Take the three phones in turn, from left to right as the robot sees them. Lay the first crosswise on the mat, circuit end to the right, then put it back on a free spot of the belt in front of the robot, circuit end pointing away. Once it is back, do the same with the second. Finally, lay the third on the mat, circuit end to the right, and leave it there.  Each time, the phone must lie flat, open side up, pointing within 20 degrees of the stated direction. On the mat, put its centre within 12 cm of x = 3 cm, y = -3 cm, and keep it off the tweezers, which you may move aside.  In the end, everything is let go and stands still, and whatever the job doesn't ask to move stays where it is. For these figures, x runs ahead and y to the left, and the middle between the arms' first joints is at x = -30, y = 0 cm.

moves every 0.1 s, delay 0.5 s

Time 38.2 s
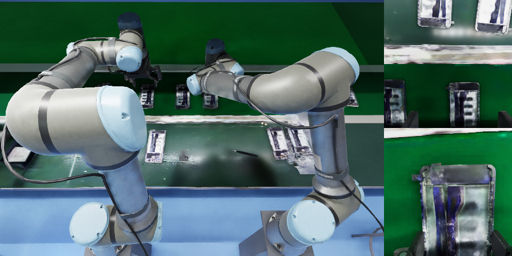C558 R525734444500600500400500502076 L450695424500600500400500499088

hold
R500501500
R500502500
R500503500
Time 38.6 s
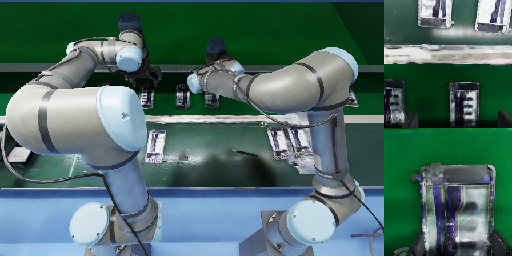C558 R526734445500600500400500500076 L450695424500600500400500499088

R500504500
R500504499
R500504499
R500503499
R501503500
R501503500
R501504500
R501504500
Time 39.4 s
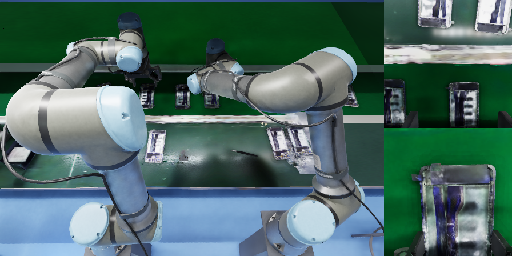C558 R525735445500600500400500500076 L450695424500600500400500499088

R501503499
hold
R500500500
hold
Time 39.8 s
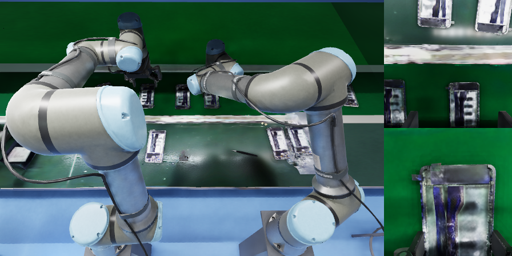C558 R525736445500600500400500500076 L450695424500600500400500499088

hold
hold
hold
R500500500500500500514
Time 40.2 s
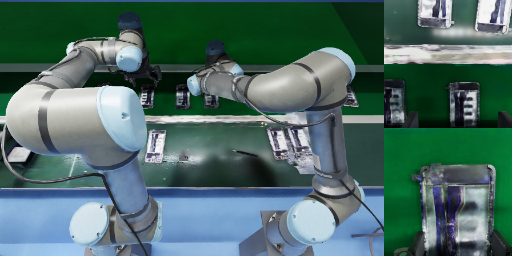C558 R525736445500600500400500500076 L450695424500600500400500499088

R500500500500500500512
R500500500500500500512
R500500500500500500507
hold
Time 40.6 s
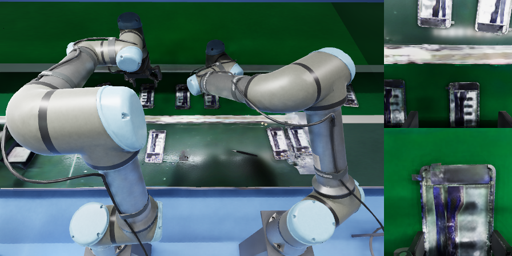C558 R525736445500600500400500500076 L450695424500600500400500499088

hold
hold
hold
hold
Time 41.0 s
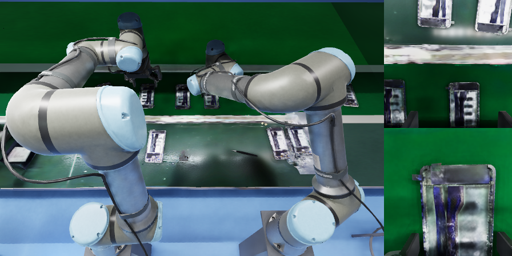C558 R525736445501600500400501500087 L450695424500600500400500499088

hold
hold
R500485500
R500470500
R510461500
R520465500
R518479500
R509491500
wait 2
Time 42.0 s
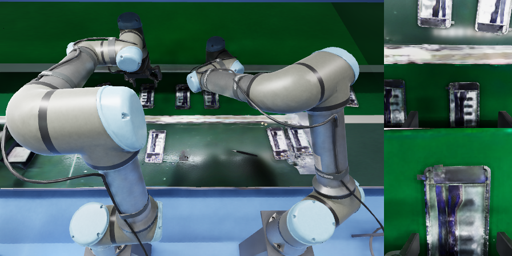C558 R526731445501600500400501500087 L450695424500600500400500499088

R506499502
R522499508500498500500
R544498516500495500500
R568498523500493500500
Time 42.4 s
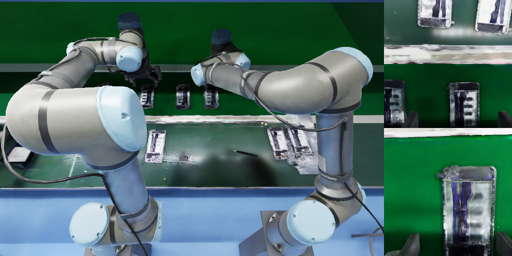C558 R530724445501600500400501500087 L450695424500600500400500499088

R586499525500491500500
R600499523500490500500
R609499519499489501500
R612499513499490501500
R610499507500490500500
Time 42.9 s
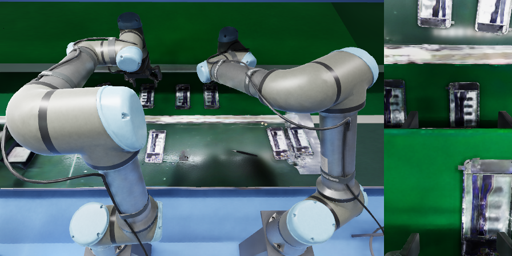C558 R540723449501600500400501496087 L450695424500600500400500499088

R602499500500491500500
R589499497500491500500
R569500495500493500500
R542500496500496500500
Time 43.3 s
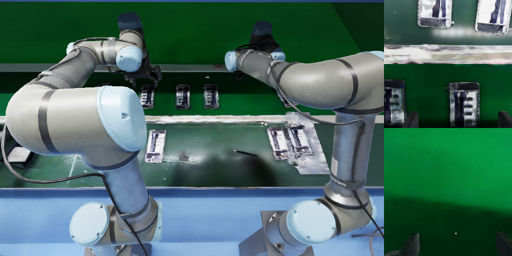C558 R576722458500600500401500483087 L450695424500600500400500499088

R519500498
R505501499
hold
hold
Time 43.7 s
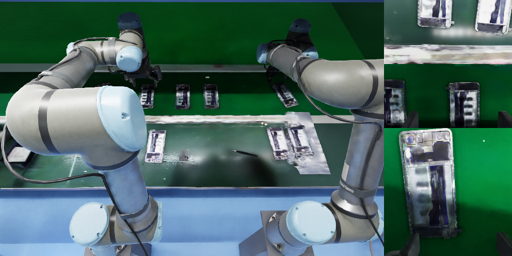C558 R612722458500600500404500472087 L450695424500600500400500499088

hold
R502516491
R505544474
R506555465
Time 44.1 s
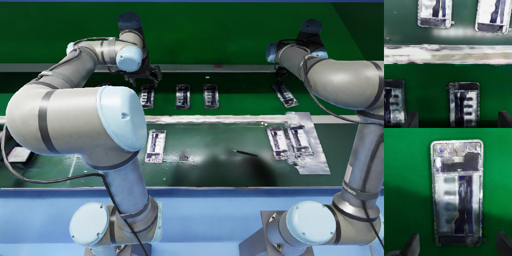C558 R620722458500600500405500470087 L450695424500600500400500499088

R504536476
R501510492
hold
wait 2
R500500501500499500460
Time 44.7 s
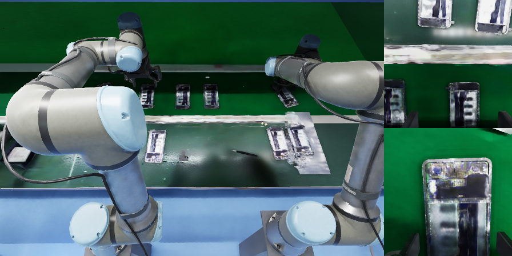C558 R621735449500600500405500470087 L450695424500600500400500499088

R500500501500499500460
R500500501500499500460
R500500500500500500460
R500500500500500500460
R500500500500500500460
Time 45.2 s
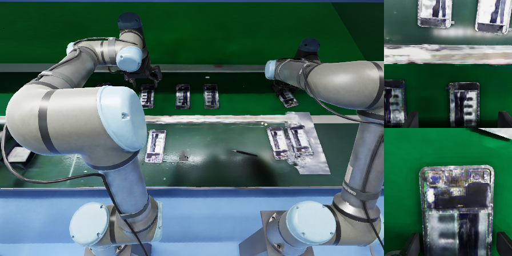C558 R621736448500600500405500470086 L450695424500600500400500499088

hold
hold
hold
hold
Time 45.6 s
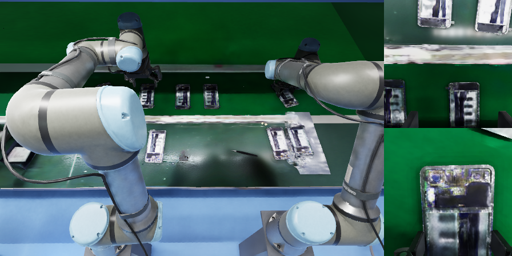C558 R621736449500600500405500469075 L450695424500600500400500499088

R500480500
R500460500
R500463500
R500483501
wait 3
R491500499500498500490
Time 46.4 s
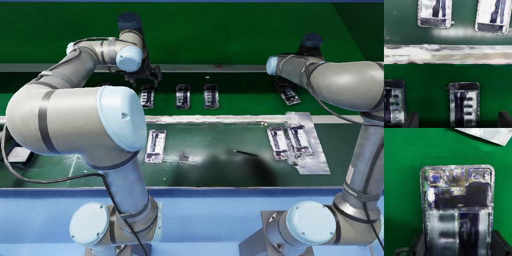C558 R621728448500600499405500469075 L450695424500600500400500499088

R468501497500493500490
R433501492500486500490
R400501484500478500490
R377502472500471500490
R363504456500466500490
R359505439501463500490
R409503455501476500490
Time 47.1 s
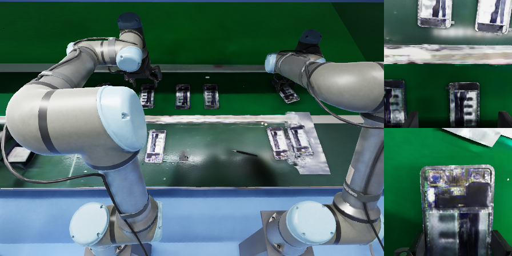C558 R615727448500600499407500465075 L450695424500600500400500499088

R415504446500475500490
R413505433500472500490
R390507402500461500490
R411507402500463500490
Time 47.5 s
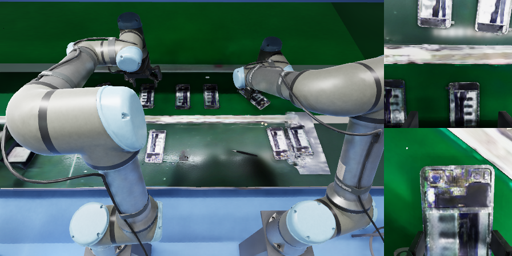C558 R571728435500600499425500434075 L450695424500600500400500499088

R431507408500467500490
R450506420500472500490
R467504438500479500490
R482503461500487500490
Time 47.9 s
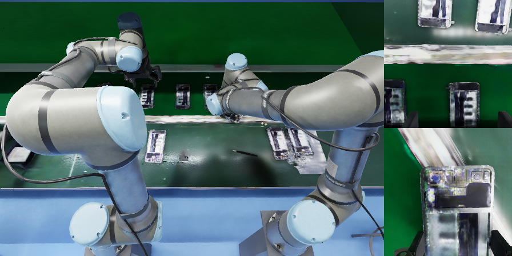C558 R536730412500600500454500411075 L450695424500600500400500499088

R492501483500495500490
R498500495
hold
hold
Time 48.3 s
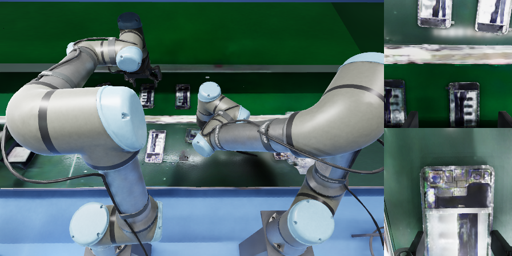C558 R513733380500600500492500400075 L450695424500600500400500499088

hold
hold
R500501500
R500502500
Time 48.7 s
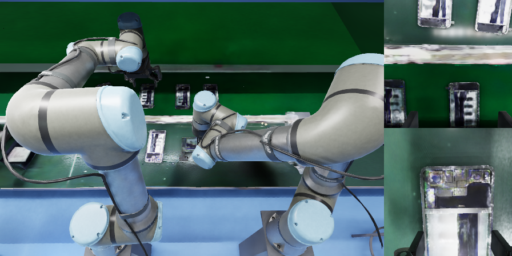C558 R510733373501600500500500400075 L450695424500600500400500499088

R500503500
R500504500
R500504500
R500504500
R501503500
R501504500
R501504500
R500504500
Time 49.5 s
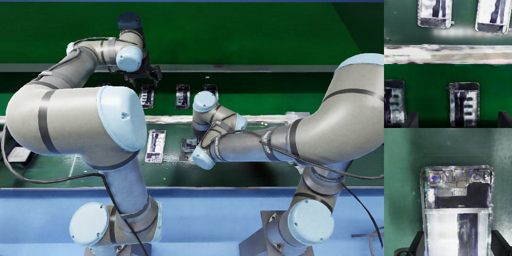C558 R510734373500600500500500400075 L450695424500600500400500499088

R500503500
R500503500
R500500500
hold
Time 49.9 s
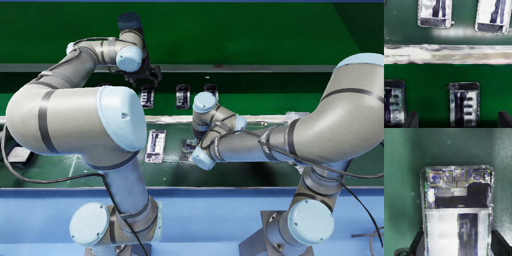C558 R510735373500600500500500400075 L450695424500600500400500499088

R501499500
hold
hold
R500500500500500500514
R500500500500500500512
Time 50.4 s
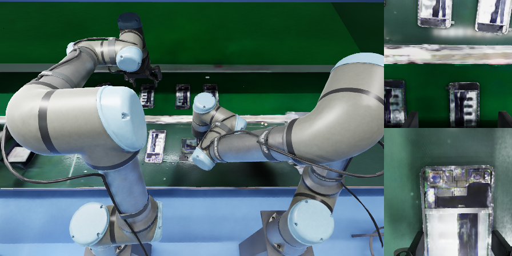C558 R510735373500600500500500400076 L450695424500600500400500499088

R500500500500500500512
R500500500500500500507
hold
hold
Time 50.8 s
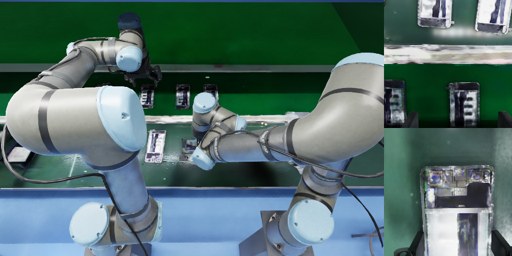C558 R510735373500600500500500400075 L450695424500600500400500499088

hold
hold
hold
hold
